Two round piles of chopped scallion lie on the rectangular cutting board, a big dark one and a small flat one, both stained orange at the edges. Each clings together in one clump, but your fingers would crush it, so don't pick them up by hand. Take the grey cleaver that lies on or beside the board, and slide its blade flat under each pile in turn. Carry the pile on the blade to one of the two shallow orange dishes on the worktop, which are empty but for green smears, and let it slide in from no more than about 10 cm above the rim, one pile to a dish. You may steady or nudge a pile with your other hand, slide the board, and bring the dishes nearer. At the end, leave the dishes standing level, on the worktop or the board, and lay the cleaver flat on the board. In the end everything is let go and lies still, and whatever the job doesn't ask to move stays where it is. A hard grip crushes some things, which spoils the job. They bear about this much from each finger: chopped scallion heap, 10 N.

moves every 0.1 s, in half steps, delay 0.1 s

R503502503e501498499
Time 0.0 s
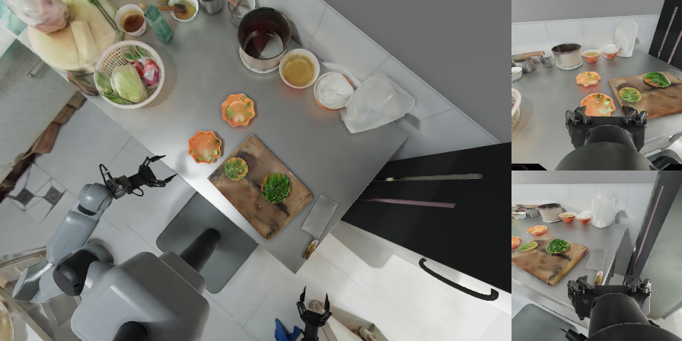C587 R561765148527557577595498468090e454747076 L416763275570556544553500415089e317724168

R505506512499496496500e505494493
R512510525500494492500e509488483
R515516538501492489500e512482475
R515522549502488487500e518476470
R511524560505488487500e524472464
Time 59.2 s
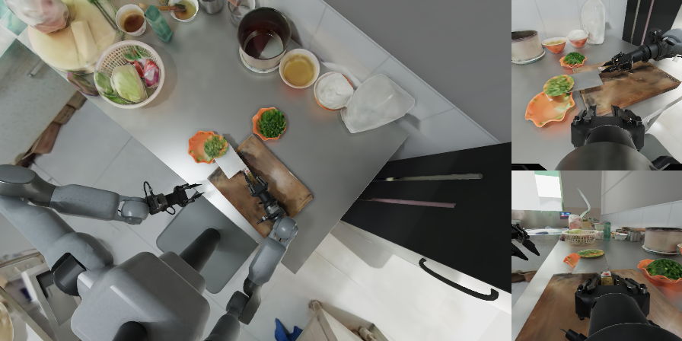C587 R490792270445528579581496558026e484764132 L443785250574561529536500407037e318690252

hold
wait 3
R493502504501500499490
R488502508504500496490
R478504512507498493490
R473508511509498492490
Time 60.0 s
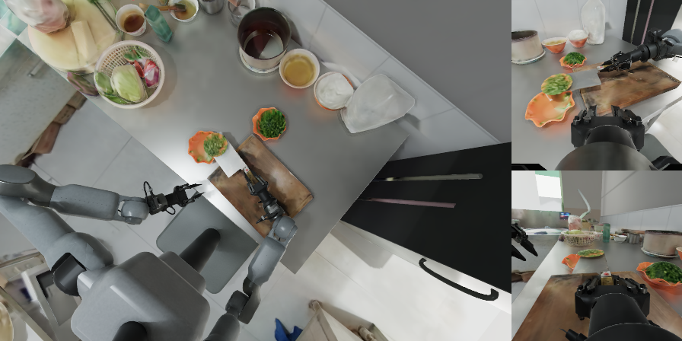C587 R488791272446526580581491558026e482764133 L443785250574561529536500407037e318690252

R468510513509500492490
R478510506504500496490e471504507
R477504505506498492490e470504506
R477498510512500486490
R478500506509500492490
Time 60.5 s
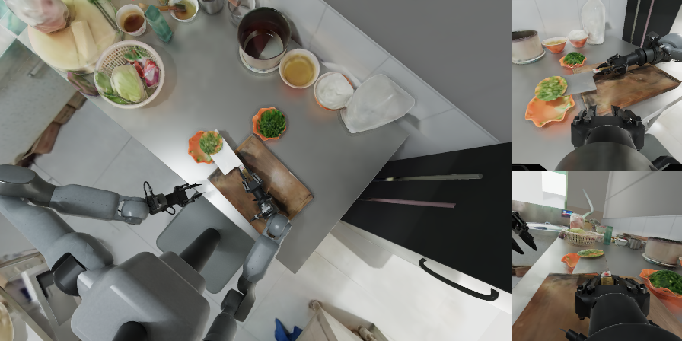C587 R484792276448523582580479556026e478765133 L443785250574561529536500407037e318690252

R483498499508500490490
R490494498511500485490
R489490494512498484490
R490490492511500482490
R493490493511500482490
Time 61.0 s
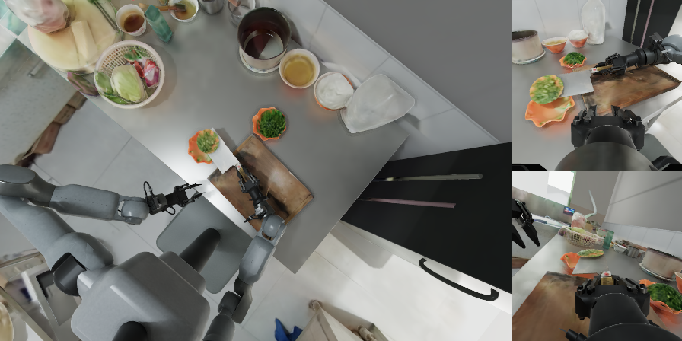C587 R481789276450521584577466554026e475765131 L443785250574561529536500407037e318690252

R490490492512500481490
R493494493509500483490e482502489
R493494493508500488490e482502492
R497494497505500493490
R500498500503500497490
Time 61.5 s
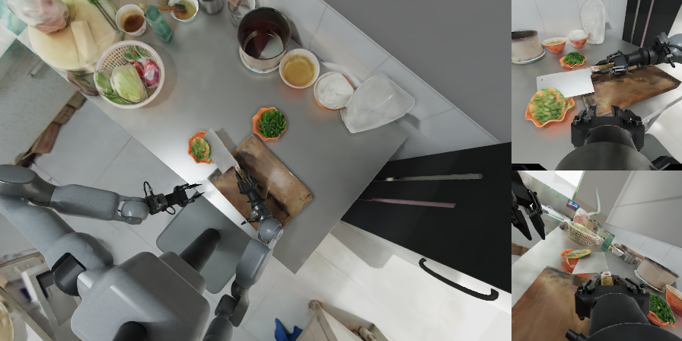C587 R480786275453520586571451550026e473766128 L443785250574561529536500407037e318690252

R507502505
R512504508
R521500514
R523498517499500501490
R525500515
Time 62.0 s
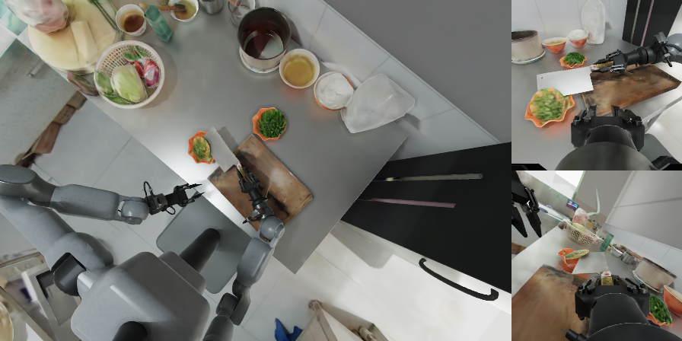C587 R483786277453520586571451550026e474765131 L443785250574561529536500407037e318690252

R525500515
R526502517497500500490
R526500517
R522500512
R521502511497500503490
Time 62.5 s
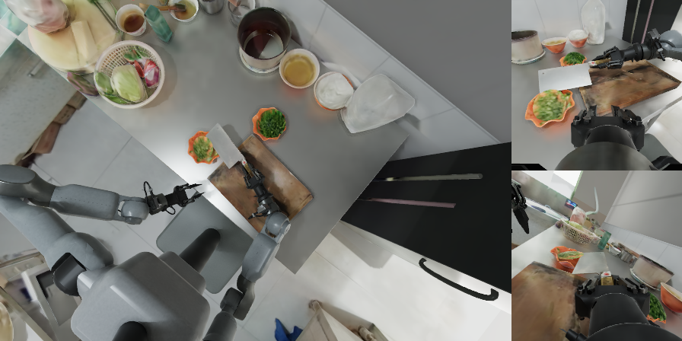C587 R489786281453520586572452550026e479765136 L443785250574561529536500407037e318690252

R522502512
R529500517497500503490
R521500511
R524496505496500504490
R525494501492500510490e511496517
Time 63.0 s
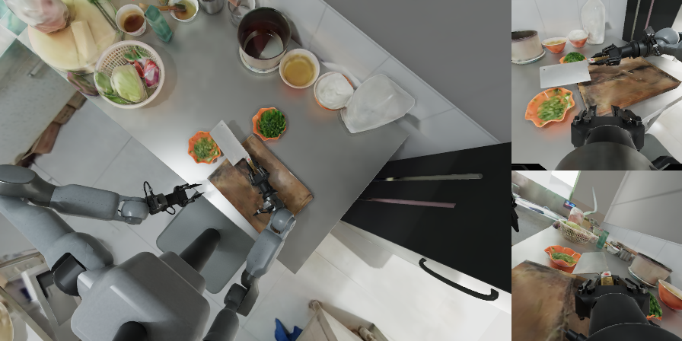C587 R493786284452521585573456552026e482764140 L443785250574561529536500407037e318690252

R534490502491502511490e513494520
R522492504494502508490
R516496494495500507490
R515502481492500510490
R522504474491502508490
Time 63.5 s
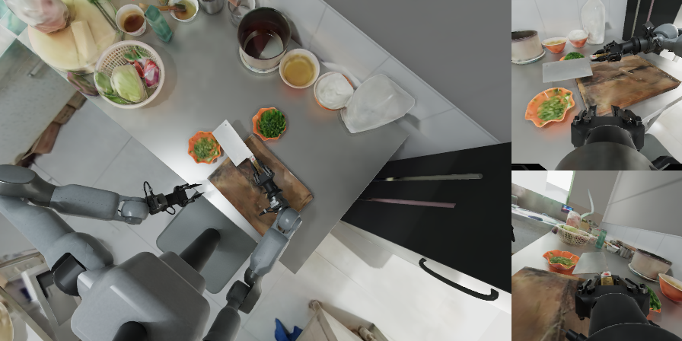C587 R498784283450522584577467555026e485763142 L443785250574561529536500407037e318690252

R524502473491502508490
R517504480493500507490
R512508478494500505490
R511510474494500505490e517498477
R513514469496500504490e518500470
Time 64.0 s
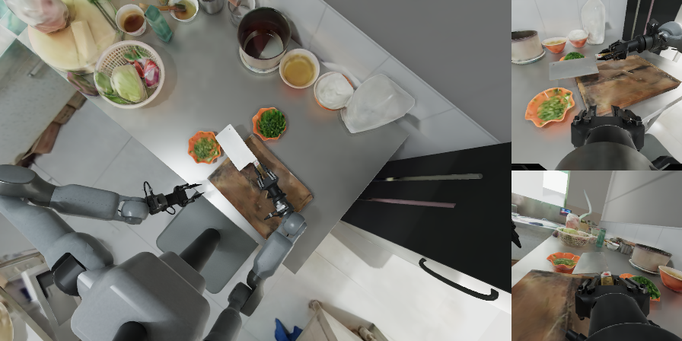C587 R502784278449522583579475556026e487763140 L443785250574561529536500407037e318690252

R514518468494500503490
R511518468493500504490
R511514468493502504490
R511514468493502504490
R511514468494500505490
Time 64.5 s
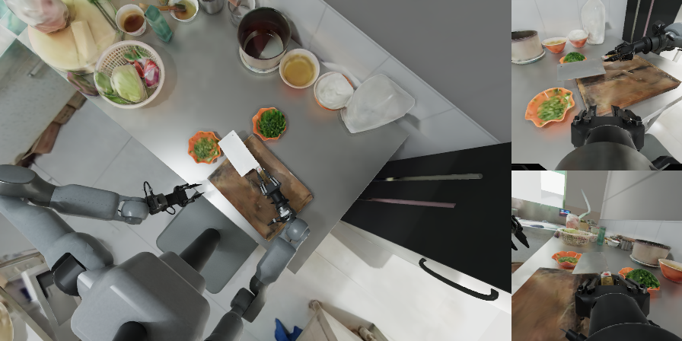C587 R504787271449524582580480556026e489763134 L443785250574561529536500407037e318690252

R511514468496500504490
R513516469494502503490e514498471
R510516466493500504490e516496470
R510516466493500504490
R510516466493500504490
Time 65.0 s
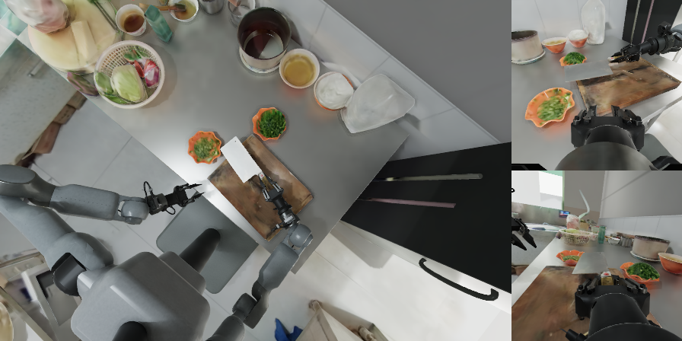C587 R507789264448525582581486556026e491762129 L443785250574561529536500407037e318690252

R510514469494500505490
R507512478
R508514476496500501490
R508516471494500503490
R511516468494502505490
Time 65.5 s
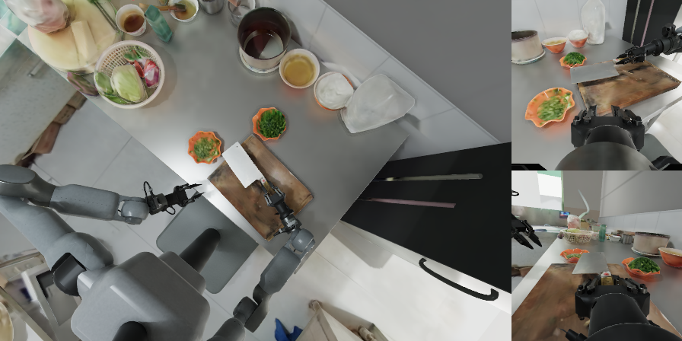C587 R509791259447526581582489557026e491762126 L443785250574561529536500407037e318690252

R511514468494502505490
R509516468493500504490e515494472
R510514469493500504490e518492473
R510516469494500503490
R505512479
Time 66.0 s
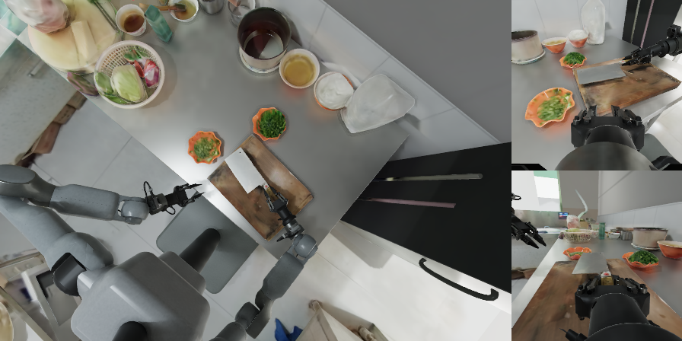C587 R512793252447527580583496556026e493761121 L443785250574561529536500407037e318690252

R502516482496500501490
R504518480
R505520479496500504490
R505518482
R505518485
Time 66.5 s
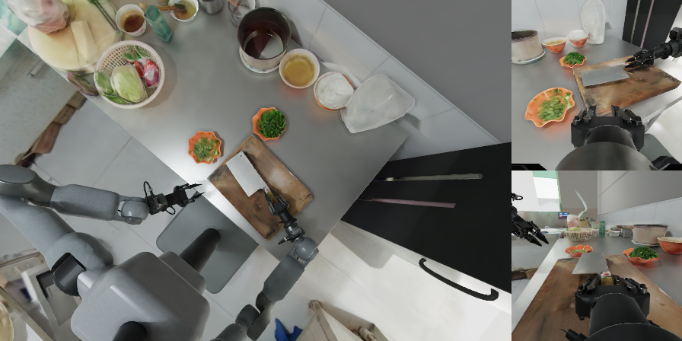C587 R512796249447528580583498556026e494761119 L443785250574561529536500407037e318690252

R503516486496500501490
R502514485
R502514485
R502512487
R500512492497498503490
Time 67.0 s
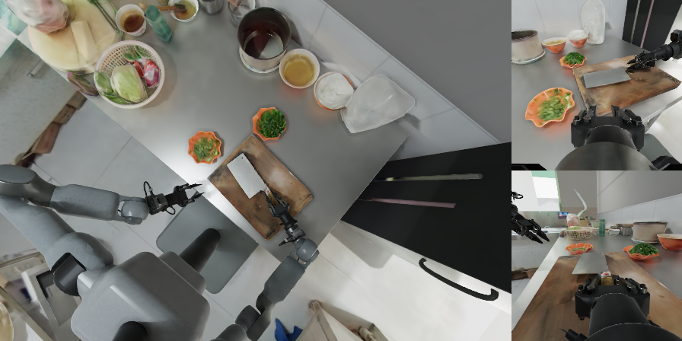C587 R513798247447528580583499556026e494761119 L443785250574561529536500407037e318690252

R499514493
R502512496
R502512496
R500512497
R499514496
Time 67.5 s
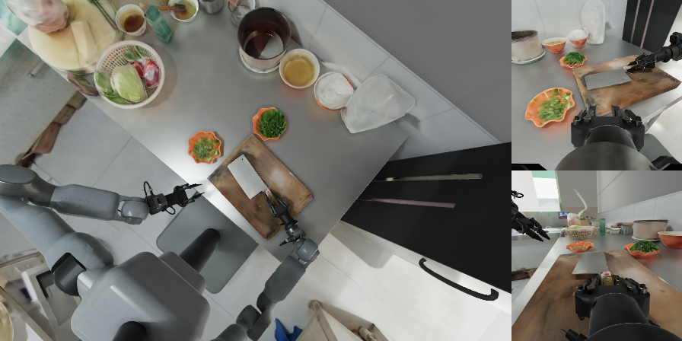C587 R513801246446528579583500556026e494761119 L443785250574561529536500407037e318690252

R499512496
R499512499
R499512499
R497514497
R499514496
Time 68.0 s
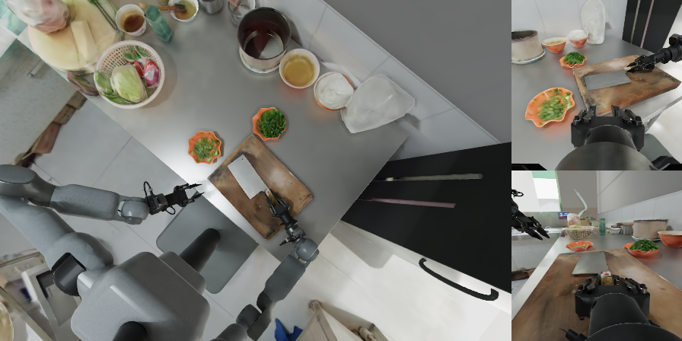C587 R514802246446527579583500556026e494761120 L443785250574561529536500407037e318690252

R499512496
R497510494
R497510494
R497510494
R497510494
R499510496
R499510496
R499508496
R499506496
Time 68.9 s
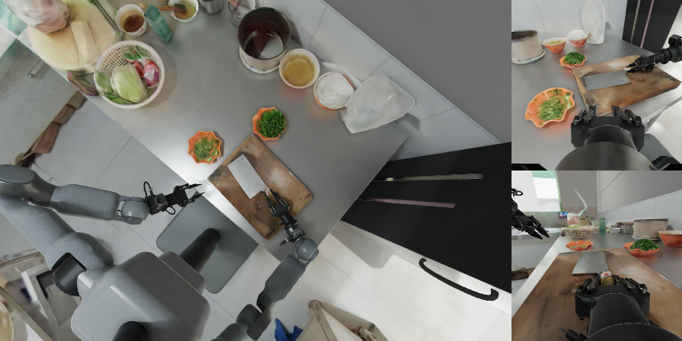C587 R514803246446528579583500556026e494761120 L443785250574561529536500407037e318690252

R499504496
R499504496
R499502499
R499502499500500500529
R500502497500500500529
R500500500500502500525
R504498502500502500508
hold
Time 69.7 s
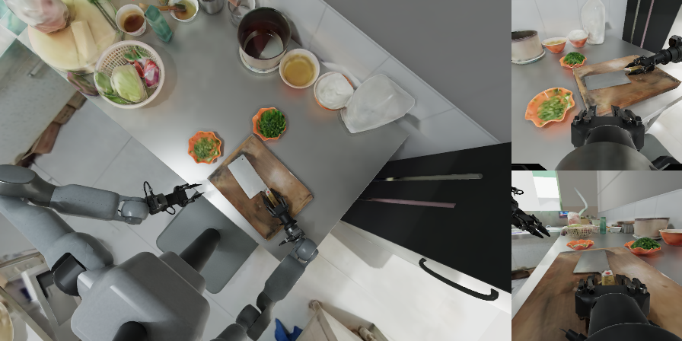C587 R513803246446529579582500557054e494761119 L443785250574561529536500407037e318690252

hold
R504498502
R504498502
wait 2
R501492501
R501486501
R501466499
R502450496
R508430488
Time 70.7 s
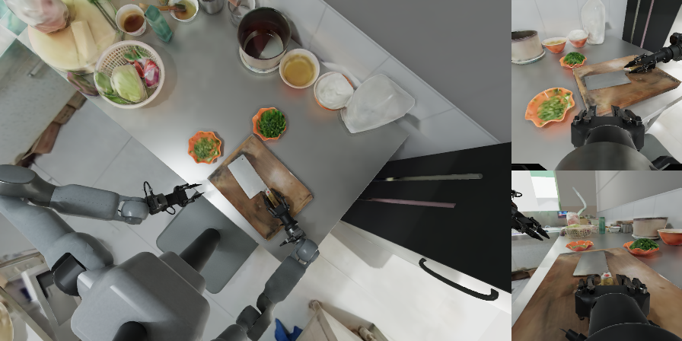C587 R514799245446529579583502556054e495760117 L443785250574561529536500407037e318690252

R514420479
R518416473e529480455
R520418468e535474449
R515444472
R509460483
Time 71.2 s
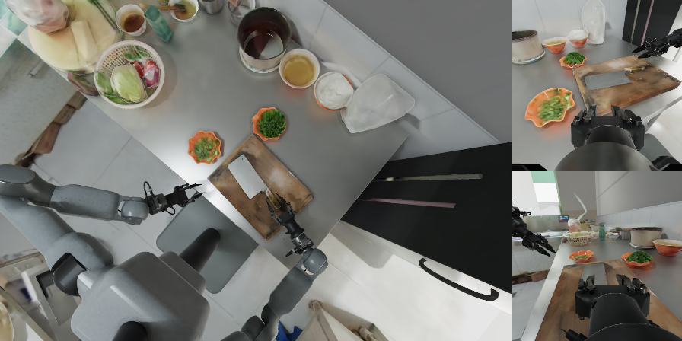C587 R519781239446529579583501556054e500757109 L443785250574561529536500407037e318690252

R499476493
R496486498e509492489
R494494500e508494490
R494496500
R496494501
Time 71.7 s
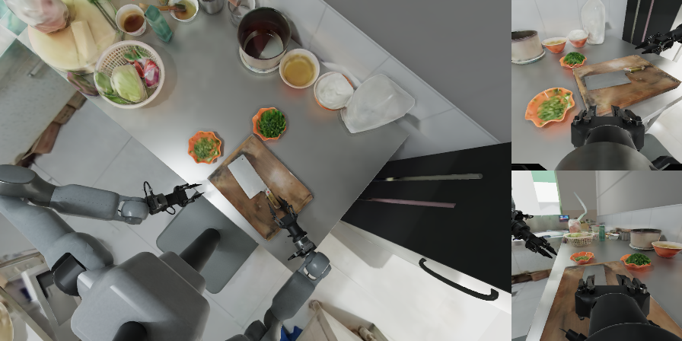C587 R519779238446529579583501556054e502755107 L443785250574561529536500407037e318690252

R496494501
R497496503
R497498503
hold
hold
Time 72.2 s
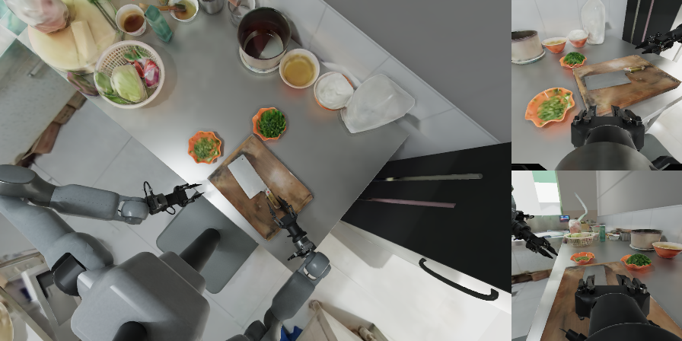C587 R519778238446529579583501556054e502755107 L443785250574561529536500407037e318690252

hold
hold
hold
hold
hold
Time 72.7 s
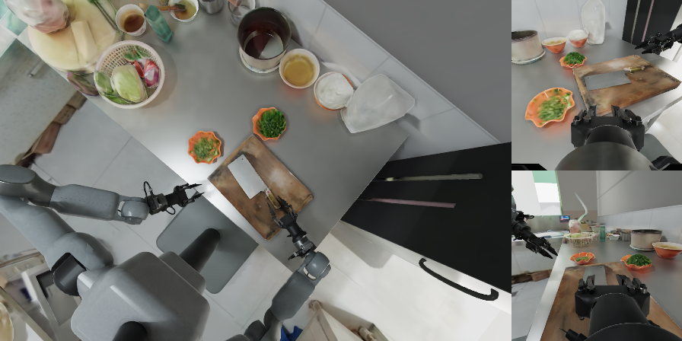C587 R519778238446529579583501556054e502755107 L443785250574561529536500407037e318690252

hold
hold
hold
hold
hold
